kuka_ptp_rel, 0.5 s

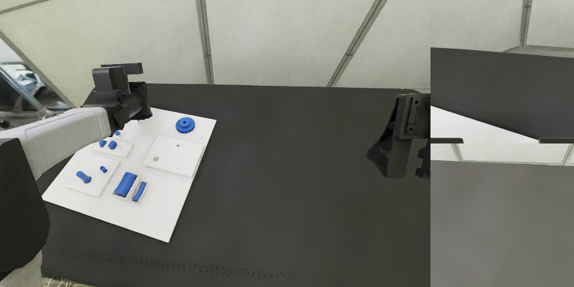R joints 1 71 72 -41 0 0, 338 -246 238, 76 1 -65, 2 -100 0, 73. L joints 2 132 96 2 -1 0, 611 274 56, 84 5 -54, 6 -100 -1, 12. Camera 161 7 526, 57 8 -82, 4 -100 -6

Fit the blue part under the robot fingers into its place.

R: GRIP(73.5)
L: PTP_REL {A1 0.65, A2 1.16, A3 2.23, A4 -1.17, A5 0.38, A6 0.17}
L: GRIP(0.0)
